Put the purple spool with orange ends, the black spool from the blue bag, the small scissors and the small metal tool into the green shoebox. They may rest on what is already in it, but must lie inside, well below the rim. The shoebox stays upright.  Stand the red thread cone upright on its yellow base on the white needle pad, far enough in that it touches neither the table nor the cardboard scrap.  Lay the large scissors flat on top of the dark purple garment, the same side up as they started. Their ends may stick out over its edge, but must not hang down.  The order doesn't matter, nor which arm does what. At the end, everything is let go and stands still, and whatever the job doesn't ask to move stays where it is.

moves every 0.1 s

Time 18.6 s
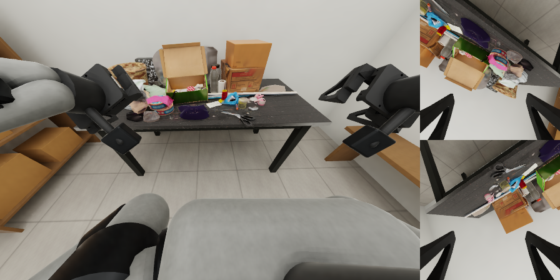C545 R579539318496563578414459529089e615566224 L449538317499561579419546464090e419568222

Re500500500 B500500499
R500499502e501500502
R500499504500499500500e502499504
R499500506e503499506
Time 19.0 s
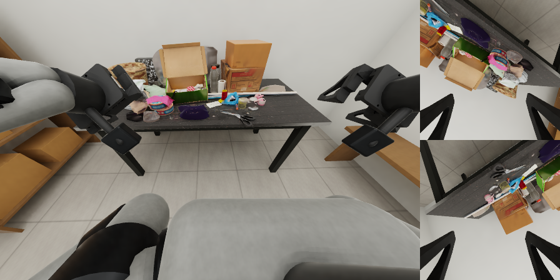C545 R579540318495563577414459529089e616566225 L449538317499561579419546464090e419568222

R498499508500498500500e504498508
R498499510500497500500e504497510
R497499512500497500500e505496512
R496498513500497500500e506496514
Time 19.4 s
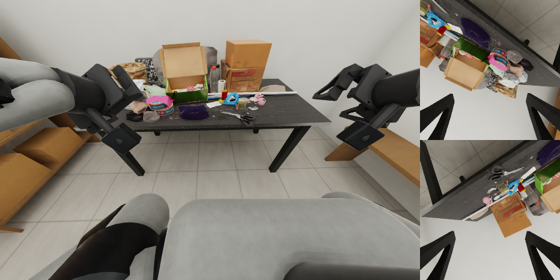C545 R578541323493565576413459527089e617565229 L449538317499561579419546464090e419568222

R495499514500496500500e506495515
R494499516500496499500e506493516
R493499517499495499500e507491518
R491499517499495499500e507490519
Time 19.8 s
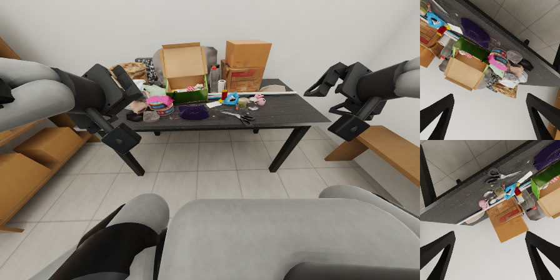C545 R576542329489567573412459523089e620562236 L449538317499561579419546464090e419568222

R491499518499495498500e507489519
R490499518499495497500e506487520
R489501518499494497500e506485520
R488501518499494497500e506484520
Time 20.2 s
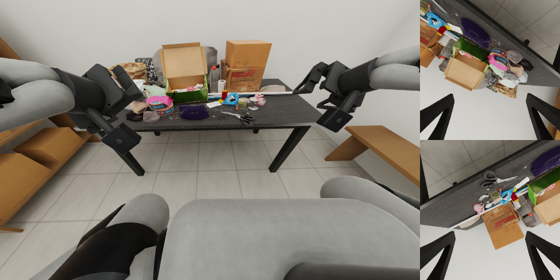C545 R572544337485570570410462519089e622557244 L449538317499561579419546464090e419568222

R488502518498495496500e505482521
R488502517498495495500e505479520
R488502516498495494500e504477519
R490503515497495494500e503475518
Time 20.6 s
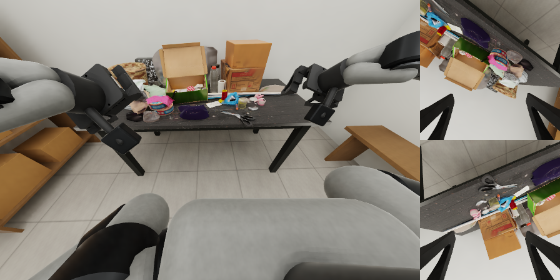C545 R569547343485574565407468516089e624550251 L449538317499561579419546464090e419568222

R491503514497495493500e502474517
R492504513497496492500e501473515
R494504511497497492500e500472513
R495504509497497492500e499470510
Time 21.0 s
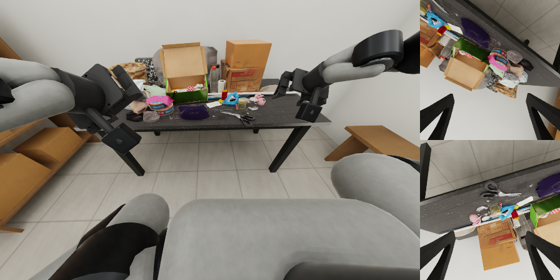C545 R566552349491581558403479513089e624538258 L449538317499561579419546464090e419568222

R499505508497497492500e498469507
R502505506497498491500e497469505
R506506503497499490500e496469503
R509507501497500490500e496471500
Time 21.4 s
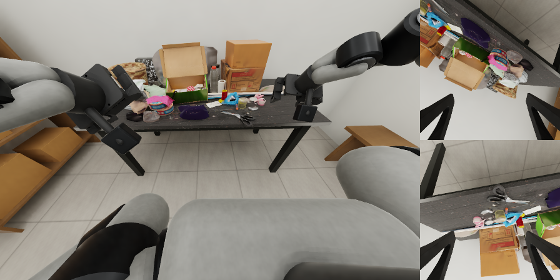C545 R567555351501584554401493512089e623526259 L449538317499561579419546464090e419569222

R512512498494501491500e495473499
R516515495494502492500e495472496
R518504495497501491500e494470491
R518499491499501490500e493470488 Le501500498
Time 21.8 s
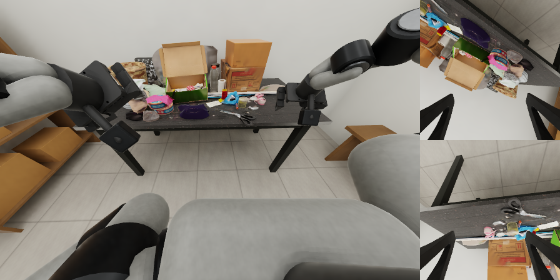C546 R578559350513589544402505518089e622512258 L452535321500561579418545465090e420566227

R522501488498502490500e492470485 Le502498497
R522501486498503492500e493474484
R524500484498504493500e493476482
R525503480497505493500e492478480
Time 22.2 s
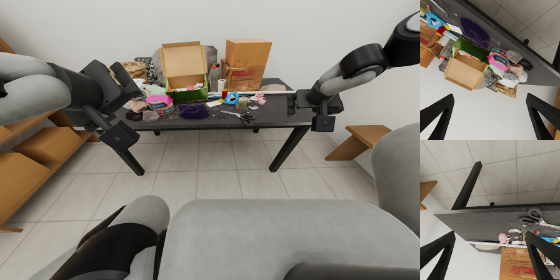C546 R589561343525589538404517524089e618502251 L452535321500561579418545465090e420565226

R525502478498504494500e492480478
R526503475498505495500e492483475
R525501474498505495500e492485474
R523501473498505496500e492487473
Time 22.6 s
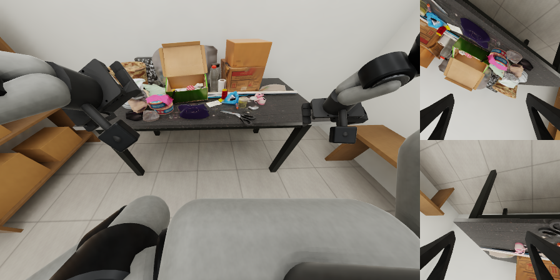C546 R599564334533589532408524530089e615496242 L452535321500561579418545465090e419565227

R521504470498505497500e492490472
R518506469499505498500e492493471
R515505469499505499500e492495470
R513506469499506500500e492498471
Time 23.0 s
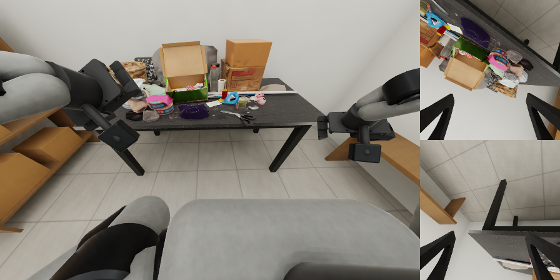C546 R608568318538589523412528539089e609494229 L452535321500561579418545465090e419565226

R511507470500505500500e492500471
R507509471500504501500e492502471
R504509472501504502500e493504472
R501511473501504503500e493506473
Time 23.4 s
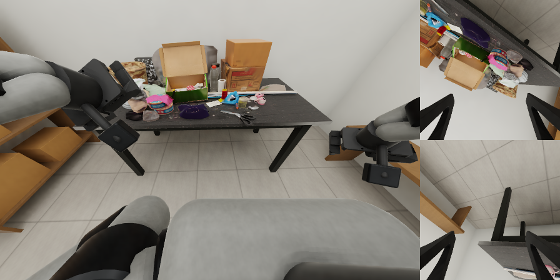C546 R611573305538591519415526545089e605495218 L452535321500561579418545465090e419565226

R499512474501503503500e493508474
R497512477501503503500e494509476
R494512479501502503500e495510478
R492513481501502504500e495511479
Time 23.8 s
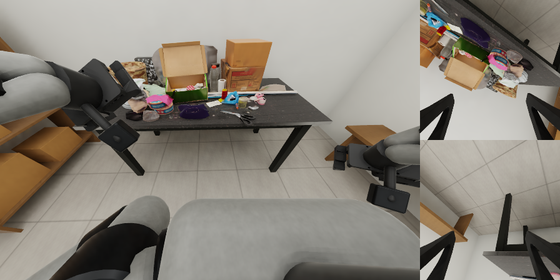C546 R610579295534593517416522550089e601499208 L452535321500561579418545465090e419565226

R491513483501501504500e496511481
R491512485502501504500e496512482
R490512487502501504500e496512484
R489511489501501503500e497511486
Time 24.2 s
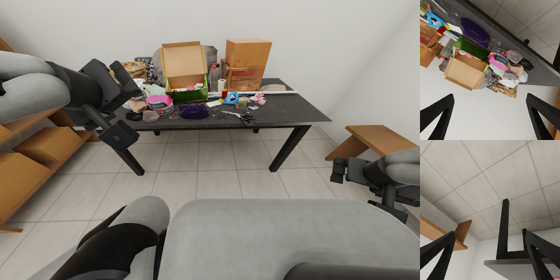C546 R606585288529594516417516553089e598503202 L452535321500561579418545465090e419565226

R489510491501500503500e498511488
R490509493502500503500e498510489
R492508494502500502500e499509490
R491507496501499502500e500508493
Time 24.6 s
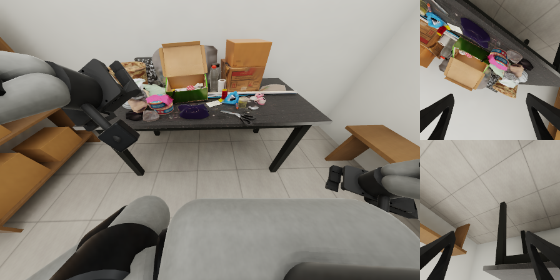C546 R602589284525595517417513554089e596507198 L452535321500561579418545465090e419565226

R492505498501499502500e501506495
R495504499e501505496
R496503499e502503497
R498501500e502502498
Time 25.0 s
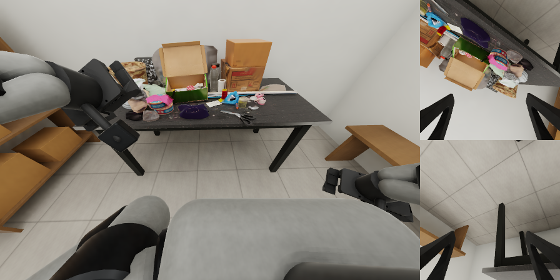C546 R601591283524596517417512554089e596508197 L452535321500561579418545465090e419565226

hold
R498500501
R498501501
R498501501
R498501501
hold
B505499502
B510499505
B515498507
B518498507
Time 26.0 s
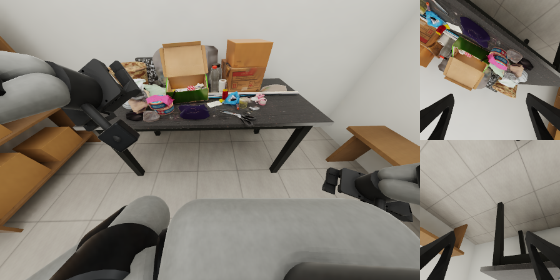C546 R600590284524595518416511553089e596509197 L452535321500561579418545465090e420565227

B519497508
B519497508
B519497508
B519497509
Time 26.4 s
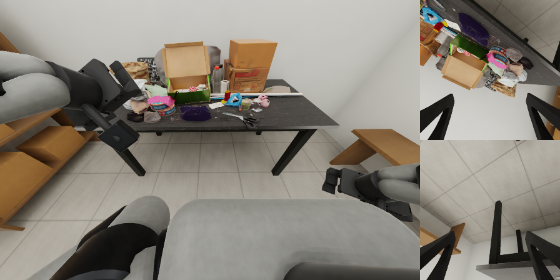C545 R594591282524595518417511554089e589509195 L446536320501561579418545466090e413566226

B519497509
B519497508
B519497508
B519497508
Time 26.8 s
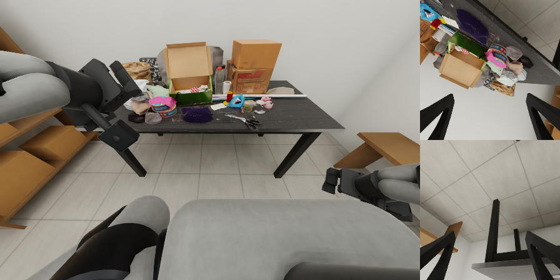C546 R597592282524595518416511553089e592511194 L448537318500561579418545465090e416567223

B519497508
B519496509
B519496509
B519496508
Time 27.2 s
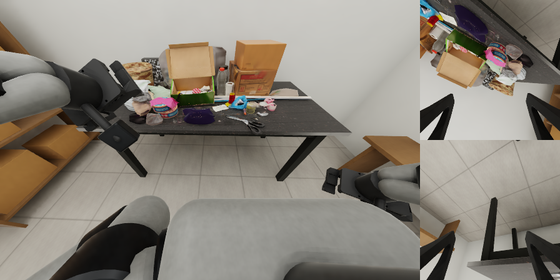C545 R598595286524595518416511553089e593513198 L448540321500561579418545464090e417569227

B519497508
B518497508
B518497508
B518497509
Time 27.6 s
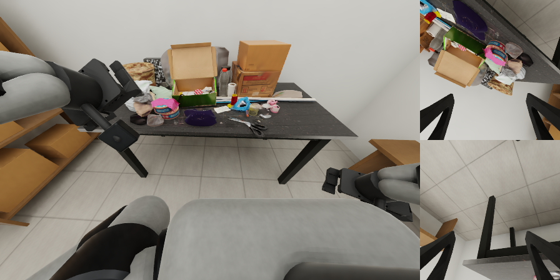C545 R597590283524595518416511553089e592508195 L448534318500561579418545465090e416564224

B519497509
B519497509
B519497508
B519496508
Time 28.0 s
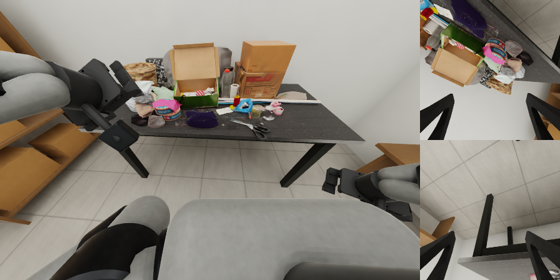C546 R600592285524595518416511553089e596510197 L450536320500561579418545464090e419566225

B519496508
B519496508
B519497508
B519497509
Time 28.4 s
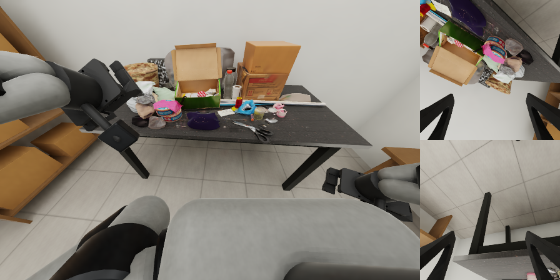C545 R598590284524595518415511552089e594509196 L448535318499561579419545464090e418565223

B518497509
B518497509
B518497508
B519497508
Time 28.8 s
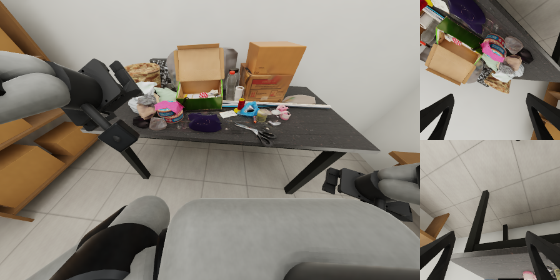C545 R598589283524595518416511554089e593507195 L449533320500561579418545465090e417563225

B519497508
B519497508
B519497508
B519497508
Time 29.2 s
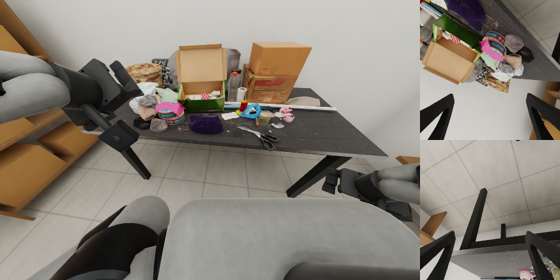C546 R597593282524595518416511553089e593511194 L448537318500561579418545465090e416567223

B519498509
B519498509
B519498509
B519498508
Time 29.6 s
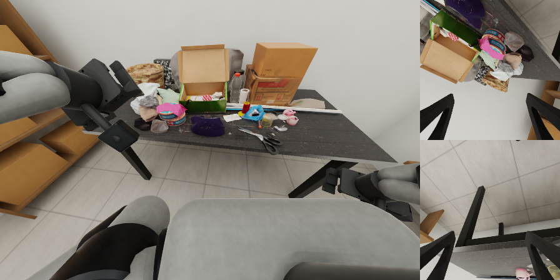C545 R597592283524595518416511553089e592510196 L448537320500561579418545465090e416566226

B519498508
B519499508
B519499508
B519499509
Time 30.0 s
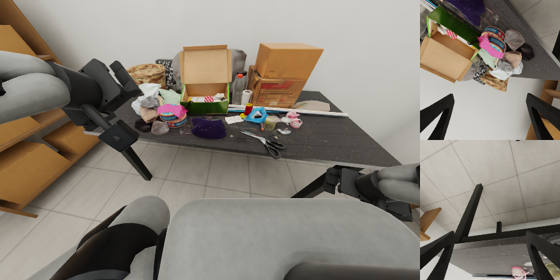C546 R598592282524595518416511553089e594511194 L449537318500561579418545465090e418567223

B519499508
B519499508
B519499509
B519499509
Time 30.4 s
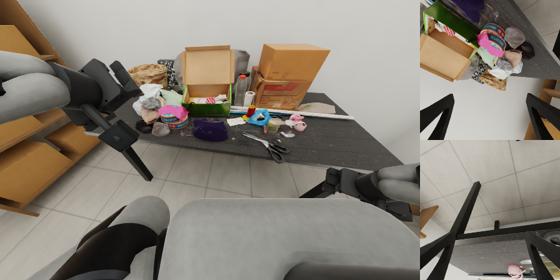C545 R595590286524595518416511553089e590508198 L446535322500561579418545465090e414564228

B519499509
B519499508
B519499508
B519499508
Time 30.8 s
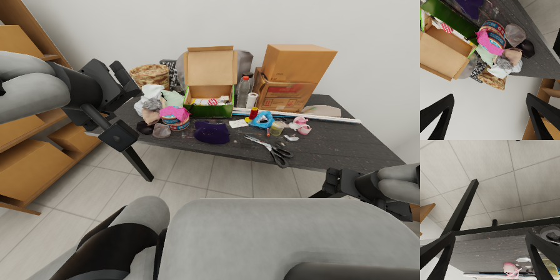C546 R598589280524595518416511554089e593508192 L449534317500561579418545465090e417564222

B519499508
B519499508
B519499508
B519499509
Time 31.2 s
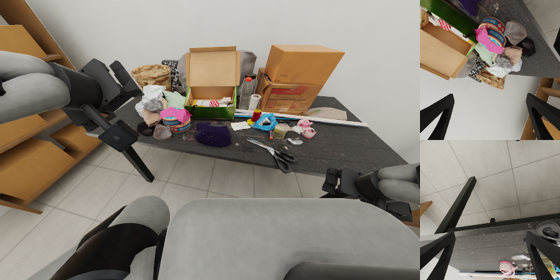C545 R598588285524595518416511553089e594506197 L449532320500561579418545465090e418562226

B519499509
B519499509
B519499508
B519499508
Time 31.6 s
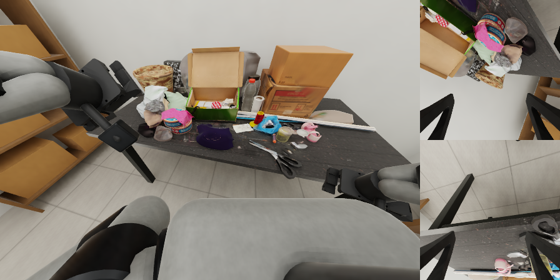C546 R596592283524595518415511551089e594510196 L447537316498561579419545463090e417566221

B519499508
B520498508
B520498508
B520498508
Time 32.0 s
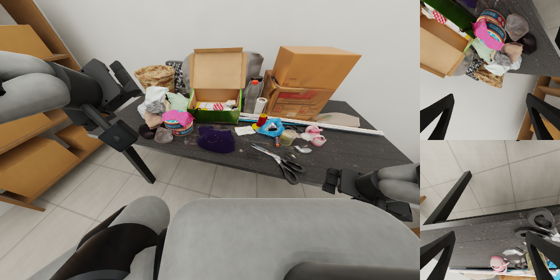C546 R593591281524595518416511554089e588509193 L445535318501561579418545465090e412565223

B519499509
B519499509
B519499509
B519499508
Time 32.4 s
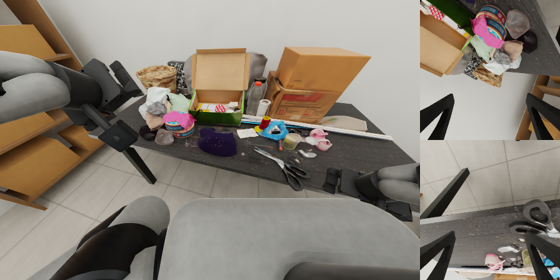C546 R601593281524595518416511554089e596511193 L452537318501561579418545466090e420567224

B519499508
B519499508
B519499508
B519499508
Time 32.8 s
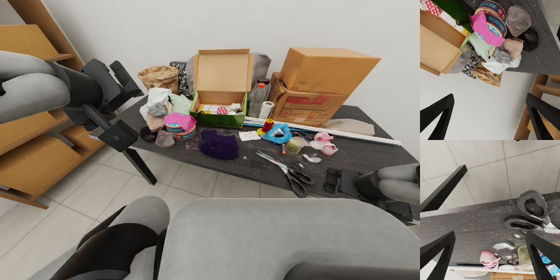C545 R596590284524595518416511553089e592508196 L447535320500561579418545465090e416564225

B519499508
B519499509
B519499509
B519499509
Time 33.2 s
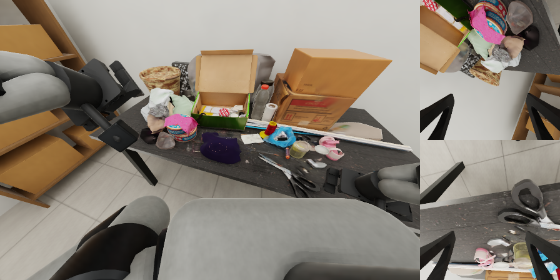C546 R597593281524595518417511554089e592511193 L449537318501561579418545466090e416567224

B520499508
B520499508
B520499508
B519498508
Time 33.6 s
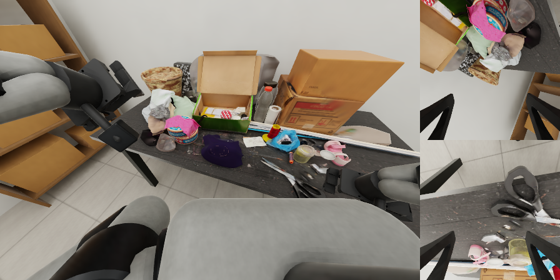C546 R598592282524595518416511553089e593510195 L449536319500561579418545465090e417566225

B519498508
B519498508
B519499509
B519499509
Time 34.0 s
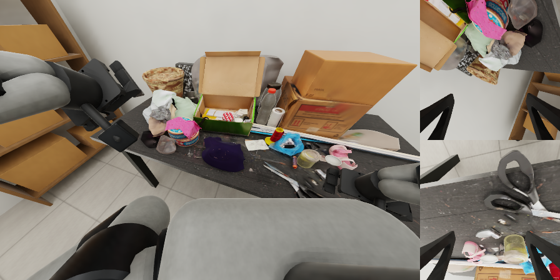C546 R596593286524595518416511553089e591511199 L447537323500561579418545465090e415567229

B519499508
B520499508
B520499508
B520499508
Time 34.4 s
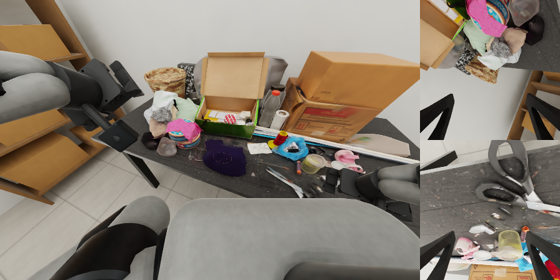C546 R596589280524595518416511554089e591507193 L448533317501561579418545465090e415563223

B519499509
B519499508
B519499508
B519499508
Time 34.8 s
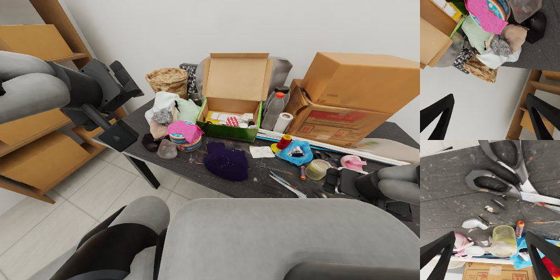C546 R598591279524595518416511553089e593509192 L449536315500561579418545465090e417565221

B519498508
B519498509
B519498509
B520499509
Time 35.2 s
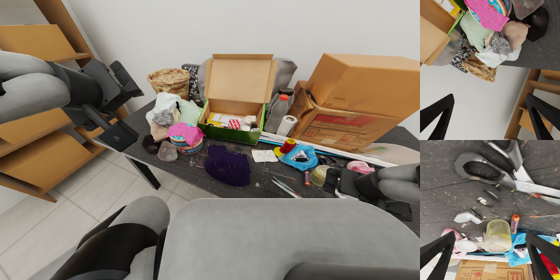C546 R598590283524595518416511553089e593508196 L448534319500561579418545465090e417564225

B520499508
B520499508
B519499508
B519499508
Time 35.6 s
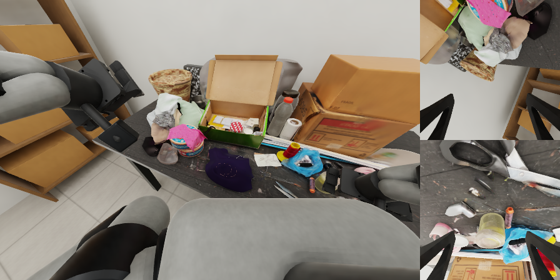C545 R598591283524595518416511553089e593510196 L449536320500561579418545465090e417566226

B519499509
B519499508
B520499509
B520498509
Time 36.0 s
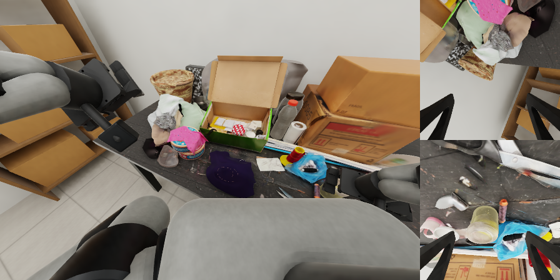C545 R598592287524595518415511552089e595510199 L449536321499561579419545464090e419566226

B520498508
B519498508
B514499506
B509500503
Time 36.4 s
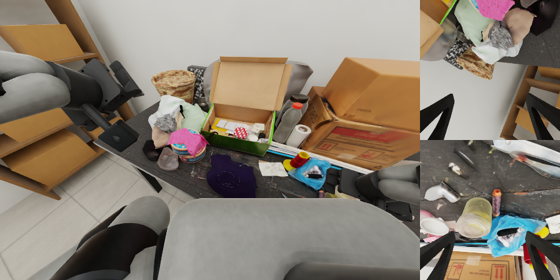C546 R601591285524595518417511554089e596509198 L453535323501561579418545466090e420565229

hold
hold
hold
hold
R500501500500500501460
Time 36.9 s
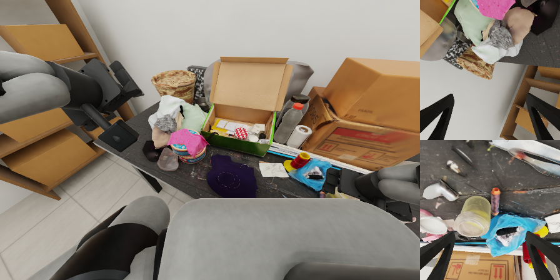C546 R598592281524595518415511552082e595510193 L449536315499561579418545464090e418566221

R500501500500500501460
R500502499500500501460
R500502499500500500474
R501501500500500500490
